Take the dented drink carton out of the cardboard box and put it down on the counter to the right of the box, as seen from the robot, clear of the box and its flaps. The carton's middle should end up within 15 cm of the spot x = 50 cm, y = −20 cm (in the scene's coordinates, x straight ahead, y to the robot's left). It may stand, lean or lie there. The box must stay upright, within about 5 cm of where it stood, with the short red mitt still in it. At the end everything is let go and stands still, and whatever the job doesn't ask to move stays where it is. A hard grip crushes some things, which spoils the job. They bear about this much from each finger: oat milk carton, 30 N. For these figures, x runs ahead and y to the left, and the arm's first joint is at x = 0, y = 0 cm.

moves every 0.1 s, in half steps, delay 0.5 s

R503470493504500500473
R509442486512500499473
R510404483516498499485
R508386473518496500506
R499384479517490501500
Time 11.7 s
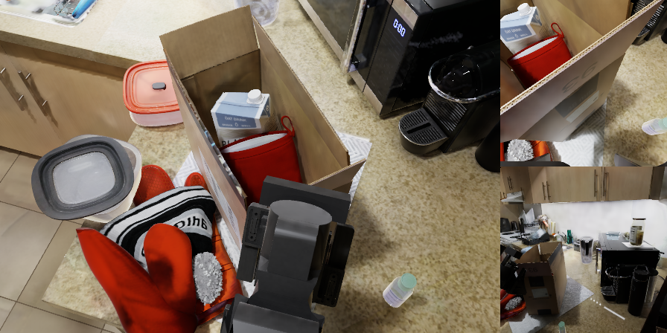C558 R514648305519568571597499474074

R488394488514486502500
R476416517509482504500
R470434544505478504500
R469476569496478505500
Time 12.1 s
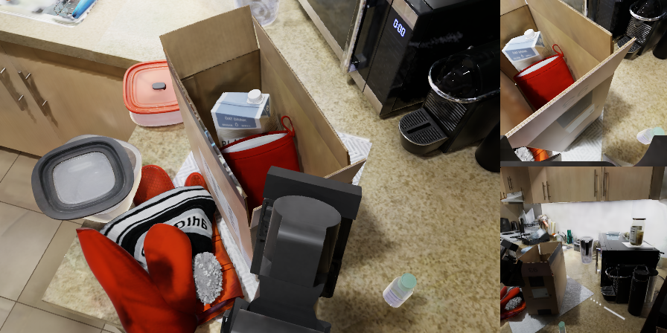C558 R516636306522560577596500473047

R467512579488478506500
R462530579486478507500
R463530582488478506500
R462526584492480503500
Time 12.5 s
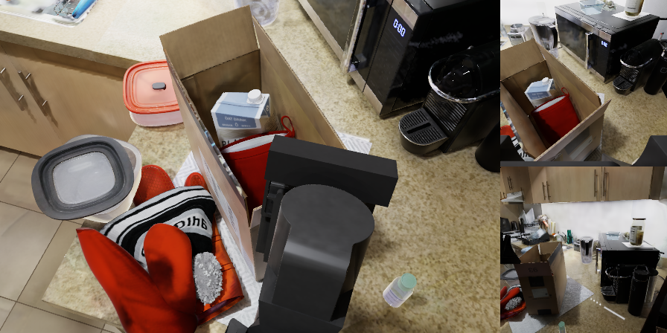C558 R516609307522541588597501476045

R461524586493480501500
R461530590495482497500
R465536596495482496500
R468540595496484494500
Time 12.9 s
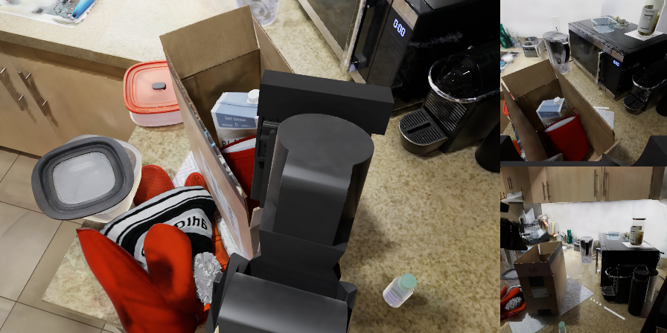C558 R514603319515538591599502483045

R472548595495486491500
R475554594496488489500
R477558591495490487500
R479566590493492486500
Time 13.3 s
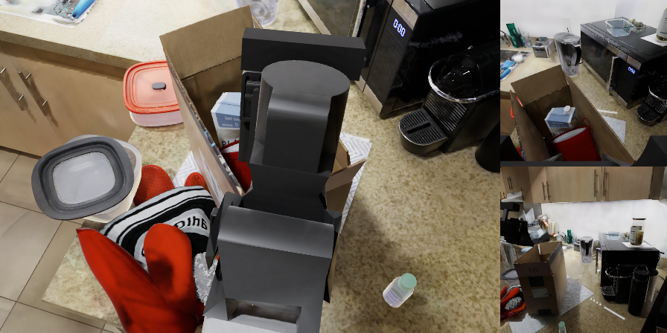C558 R509603331508538592600502490045

R483572587494492484500
R487576583493494483500
R489582579491496482500
R489588579491496482500
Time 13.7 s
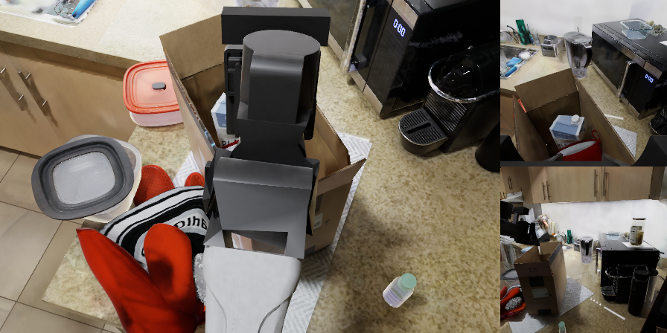C558 R505607342503538592600500497045

R488590576492496480500
R494570555492498485500
R495566548493498486500
R497560543493498486500
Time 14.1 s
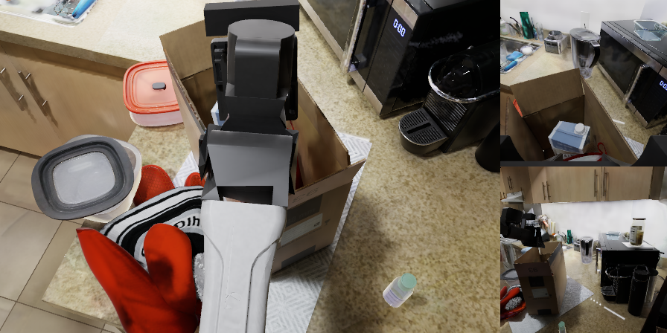C558 R501615355501539592600494502045

R495560544495498487500
R493566543493498488500
R493564534492498489500
R494562531491500491500
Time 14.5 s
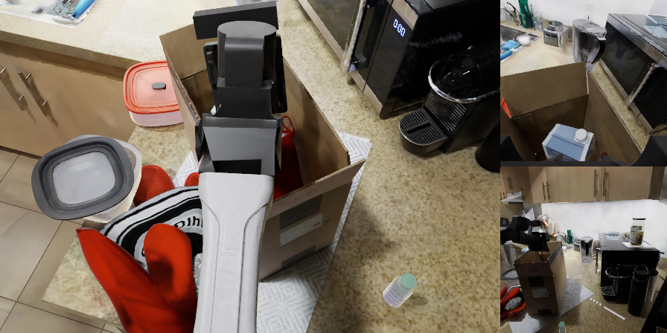C558 R500624363501542591599488504045

R494556526491500491500
R495558524491500491500
R494560526491498491500
R494560526490498493500
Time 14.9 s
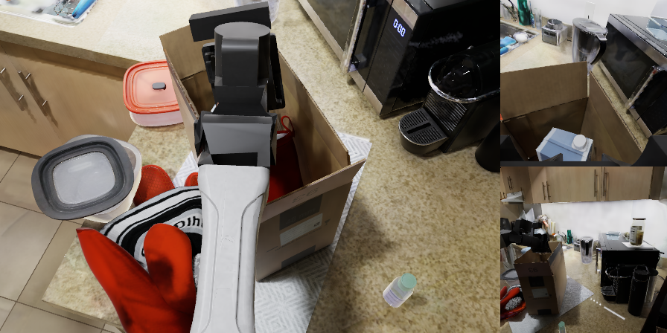C558 R500628368502541591598483505045

R495562524488498492500
R494560522488500492500
R492554516490500493500
R491546514491500496500
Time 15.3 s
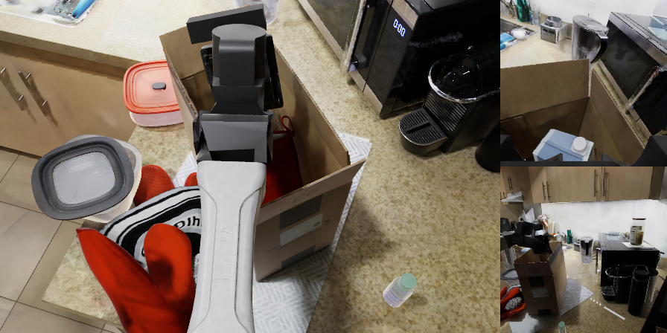C558 R499630370503541591598481505045

R492542512491498496500
R495544511491498496500
R495544511491500496500
R495542511493500497500
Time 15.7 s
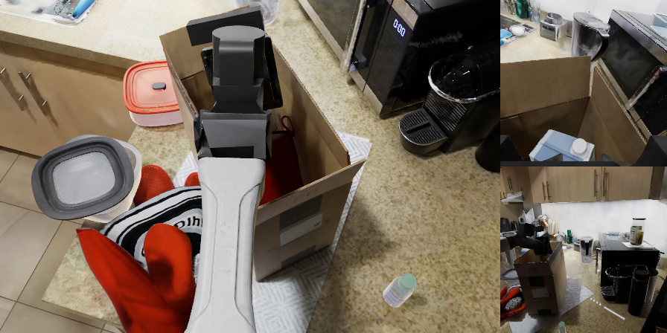C558 R500633372504542591598479506045

R495532506494500499500
R499518502
R503508499
R504504497
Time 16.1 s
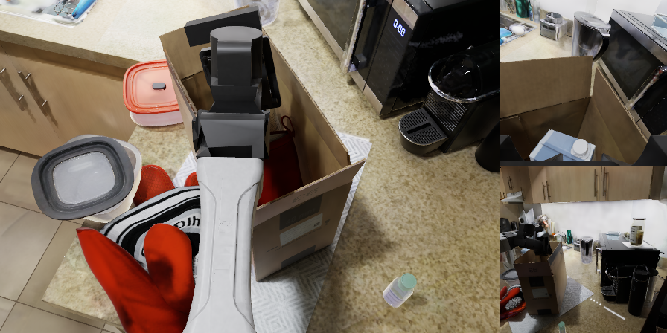C558 R499634372504542591597478506045

R504504497
R504504497
R504506497
R504504497
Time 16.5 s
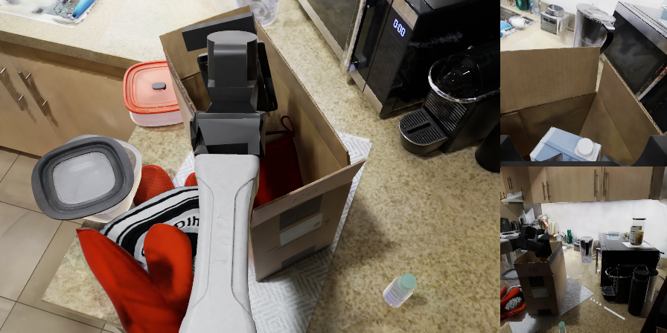C558 R498638373504545589597477507045

hold
hold
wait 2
R506500516498500499500
R510504534496498498500
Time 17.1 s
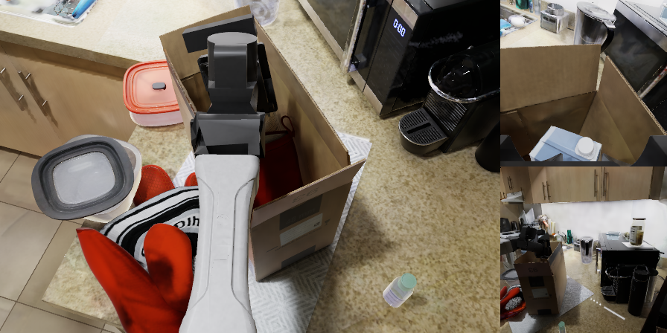C558 R498639373504545589597477507045

R512510544
R512526535493498497500
R512534512487498498500
R511536501487498498500
R509530495489498499500
R510524494492498498500
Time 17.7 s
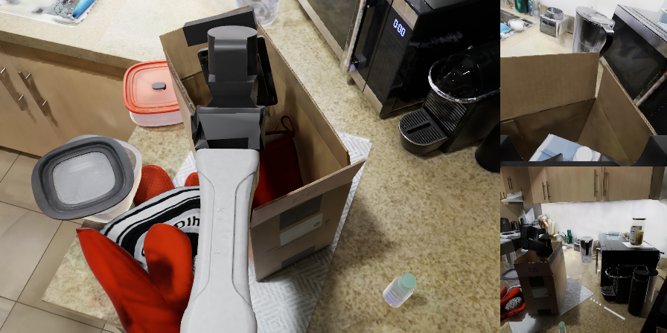C558 R498638376504543590597477506045

R507528494494498499500
R507534494493498501500
R506524496
R505498498
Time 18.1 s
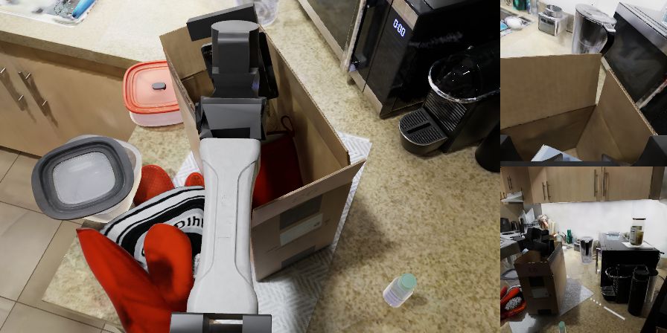C558 R499640382504544590597476507045

R504488502506498501500
R504488497
R503488493
R503488488
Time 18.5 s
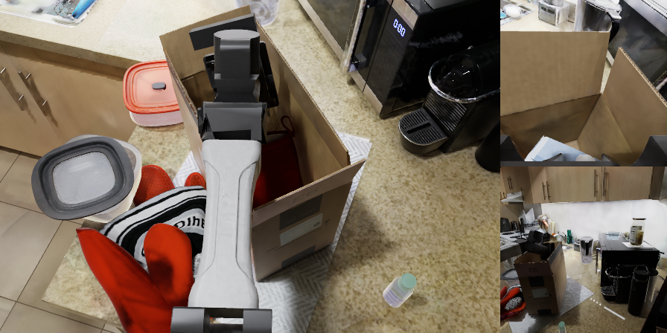C558 R500647381505549587597476508045

R504488487
R504488487
R504488487
R502488487
